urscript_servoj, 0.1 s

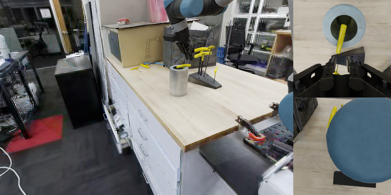R joints -182 -67 96 -117 -111 269, 605 28 206, -4 -36 -93, 100 -2 -3, 25. Camera -100 571 440, 82 -33 -48, -40 -91 -7
servoj([-3.1707, -1.1646, 1.6704, -2.0471, -1.9412, 4.6978])
rq_move(180)

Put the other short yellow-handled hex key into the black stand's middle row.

servoj([-3.1001, -1.1338, 1.5981, -1.9374, -1.9821, 4.9004])
rq_move(181)
